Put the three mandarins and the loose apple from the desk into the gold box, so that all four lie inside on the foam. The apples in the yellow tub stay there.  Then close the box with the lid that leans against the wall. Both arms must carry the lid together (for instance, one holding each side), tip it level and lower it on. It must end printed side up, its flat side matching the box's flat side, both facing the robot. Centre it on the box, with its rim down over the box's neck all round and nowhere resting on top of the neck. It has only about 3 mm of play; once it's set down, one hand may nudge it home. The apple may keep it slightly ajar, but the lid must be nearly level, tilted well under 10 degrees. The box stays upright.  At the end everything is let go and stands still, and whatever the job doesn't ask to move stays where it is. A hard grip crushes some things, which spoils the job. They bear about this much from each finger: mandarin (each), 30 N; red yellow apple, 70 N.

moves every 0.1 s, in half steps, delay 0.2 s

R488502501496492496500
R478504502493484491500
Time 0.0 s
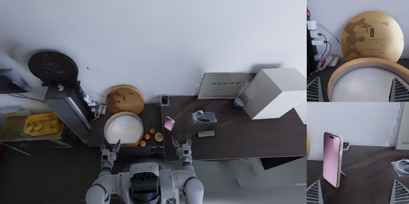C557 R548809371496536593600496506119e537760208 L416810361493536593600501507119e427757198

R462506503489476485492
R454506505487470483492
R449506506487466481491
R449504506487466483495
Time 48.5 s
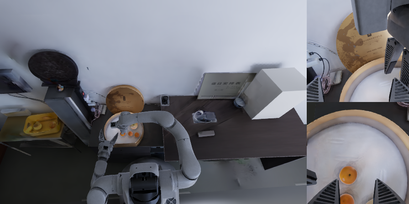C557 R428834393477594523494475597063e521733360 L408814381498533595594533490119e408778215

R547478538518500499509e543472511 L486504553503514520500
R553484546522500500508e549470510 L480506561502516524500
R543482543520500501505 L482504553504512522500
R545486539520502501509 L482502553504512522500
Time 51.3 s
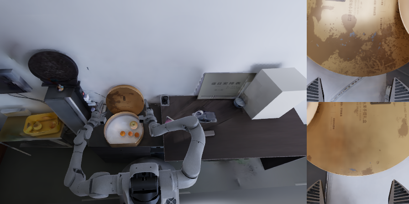C557 R476825449474537589499408538116e565749357 L384827447520533592507593465119e369773287

R501508508e505534486 L495496512502502504500
R512520507502502498500 L497498510
R509516509 L497498510502502504500
R503508508 L497498510
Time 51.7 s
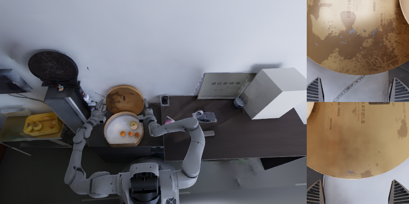C557 R475826452473534590499406535116e565754356 L382827450521533592503594465119e369772290

R502504504 L500498506
R502506500e502512494
R502504500e502512494
R506508498
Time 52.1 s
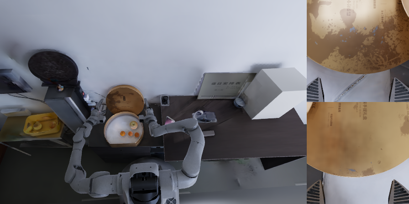C557 R476826453473533591499406534116e565756355 L382827451521533592502594466119e369772292

R504504498
hold
hold
hold
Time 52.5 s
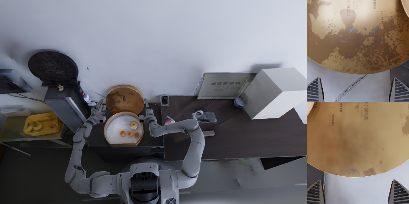C557 R476827453473533591499406534116e565757354 L382827451521533592502594466119e369772292

hold
hold
hold
hold
hold
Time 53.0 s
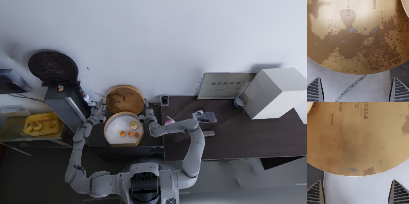C557 R476827453474533591499406534116e565757354 L382827451521533592501594466119e370772293

R499506514 L501506512
R498510528 L500510526
R495516540 L501510540
R493518540 L501506544
R494514532e488516497 L501502538
R485510519e486518497 L510496527502500500495
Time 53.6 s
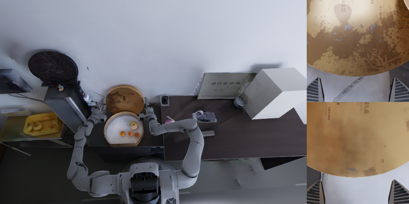C557 R476829459474533591499406534116e563758355 L382830456521534592501594465119e371772298

R481510509 L519496515500500500495
R478506504 L518498507
R484502503 L512500505
R486500499502498502495 L510502501
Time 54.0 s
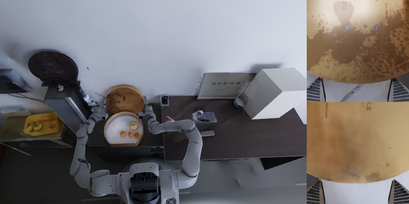C557 R474831463474533591499406534116e560760355 L385830460521533592501594466114e373773302

R484500497502498502495 L510502497
R480500495500498502495 L514502495
R478500492 L518502495
R475500492 L524502496
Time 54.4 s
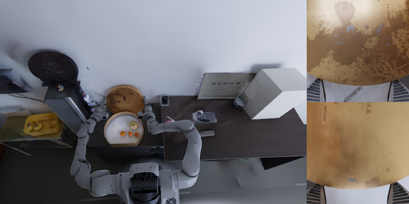C557 R473831463474532591499406533112e558761355 L385830461520533592501594466114e374774302

R473500492 L528500496
R473500490 L528500496
R473500490 L528502496500504498495
R475500490 L528502496500504498495
